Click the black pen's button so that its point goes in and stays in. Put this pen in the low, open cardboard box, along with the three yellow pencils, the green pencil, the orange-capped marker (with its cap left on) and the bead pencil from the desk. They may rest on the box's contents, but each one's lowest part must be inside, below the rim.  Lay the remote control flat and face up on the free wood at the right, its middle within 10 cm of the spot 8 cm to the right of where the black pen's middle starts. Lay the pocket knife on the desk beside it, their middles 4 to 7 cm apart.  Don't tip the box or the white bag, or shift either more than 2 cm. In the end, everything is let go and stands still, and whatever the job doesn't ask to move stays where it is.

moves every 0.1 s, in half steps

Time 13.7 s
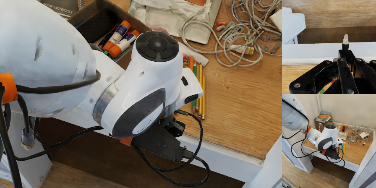C561 R509711342502600501408501538010e451564280

R435414586498516504490
R444424578498514504490
R448434568497514503490
R462450545496510504490
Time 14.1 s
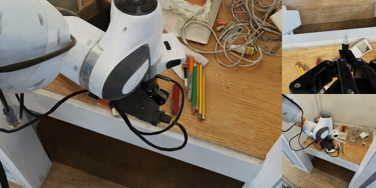C561 R501701356501600502410501544010e447563278

R460458545496510504490
R455462549496512504490
R447462561496512504490
R455470549496510504490
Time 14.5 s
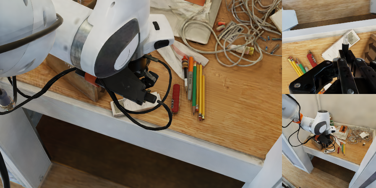C561 R495697364501600502412500547010e446563280

R453478553496512504490
R452488557494514503490
R446492565494514503490
R453494553494512503490
